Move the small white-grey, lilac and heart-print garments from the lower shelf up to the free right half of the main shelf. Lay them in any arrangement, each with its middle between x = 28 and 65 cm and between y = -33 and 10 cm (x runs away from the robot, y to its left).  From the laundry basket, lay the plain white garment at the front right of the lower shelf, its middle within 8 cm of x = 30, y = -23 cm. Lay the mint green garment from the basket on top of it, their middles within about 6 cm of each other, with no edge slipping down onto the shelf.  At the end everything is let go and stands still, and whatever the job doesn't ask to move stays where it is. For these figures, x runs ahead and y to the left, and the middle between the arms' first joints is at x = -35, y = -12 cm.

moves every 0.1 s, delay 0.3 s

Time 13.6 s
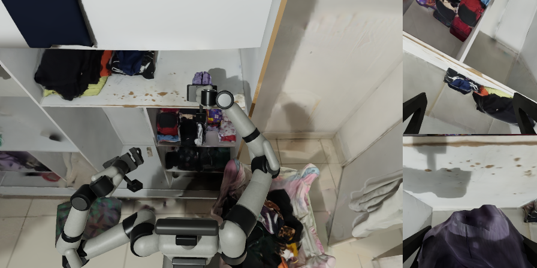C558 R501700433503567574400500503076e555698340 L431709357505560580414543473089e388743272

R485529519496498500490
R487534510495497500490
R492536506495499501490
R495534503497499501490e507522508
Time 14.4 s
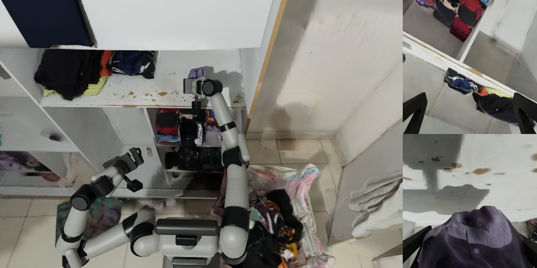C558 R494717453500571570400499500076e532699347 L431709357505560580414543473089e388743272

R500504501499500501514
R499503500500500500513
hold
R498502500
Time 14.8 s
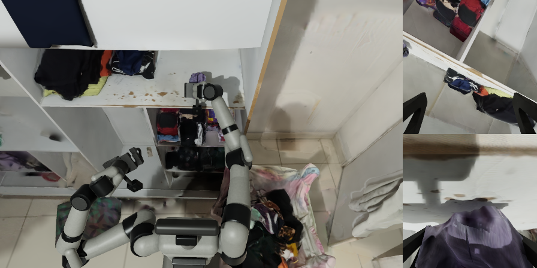C558 R496724453500572569400499501081e535704348 L431709357505560580414543473089e388743272

R501503501
R500502501
R500502501
hold
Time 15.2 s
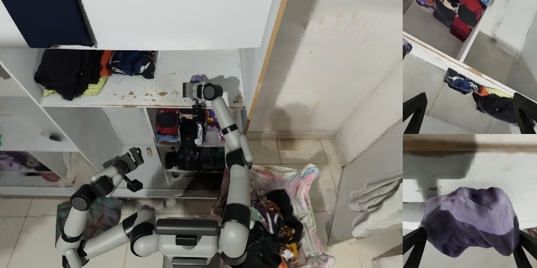C558 R495723453500572569400499501088e535704348 L431709357505560580414543473089e388743272

hold
hold
hold
R499494497
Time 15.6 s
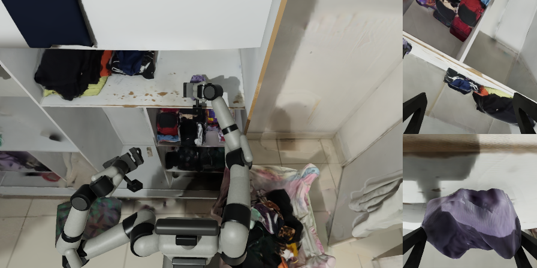C558 R496723453501572569400499502088e535704348 L431709357505560580414543473089e388743272

R500488494
R500477483
R502466474
R503468461
R506477453
R508497451
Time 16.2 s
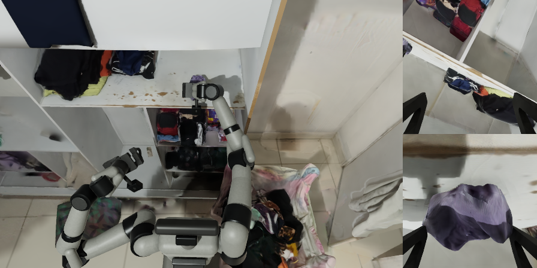C558 R494719449499573568400498501088e539704347 L431709357505560580414543473089e388743272

R512512455
R512533467498501499493e540505481
R511544478499501499493e533506482
R512555487499501500486
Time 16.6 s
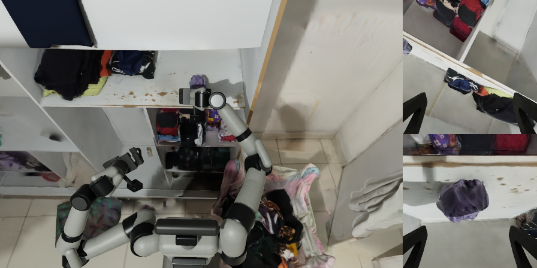C558 R493711430499571570400498500088e554704343 L431709357505560580414543473089e388743272

R511560491500501500491
R509567493499499500488
R507572492498497500493
R508568493499496501500
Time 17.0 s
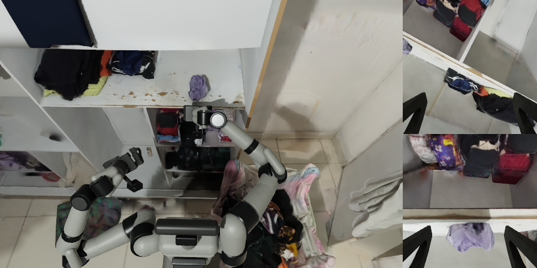C558 R496725422500572570400499501078e566708337 L431709357505560580414543473089e388743272

R507567493499495500500
R507569492499494500500
R506568492499493500500
R506566492499493501500
